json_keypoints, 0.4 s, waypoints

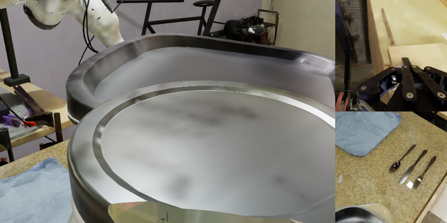R 307 489 -108, 26 -58 -78, 97 15 21, 0. Camera 1087 -305 530, -62 66 -42, 73 68 0
{"arm": {"points": [275.6, 558.0, -15.1, 296.8, 487.5, -110.4, 316.3, 490.5, -106.1]}}

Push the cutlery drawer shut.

{"arm": {"points": [277.4, 518.5, -46.9, 301.9, 431.9, -126.8, 321.1, 434.9, -121.7]}}
